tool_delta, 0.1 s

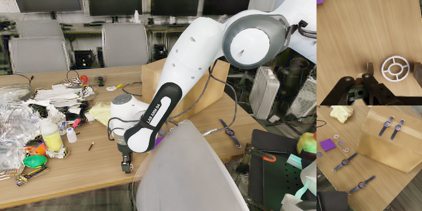R -107 689 563, 0 100 0, -2 0 -100, 55. Camera 700, 2 55 83, 100 -3 0

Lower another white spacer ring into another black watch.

R501501499500500500496
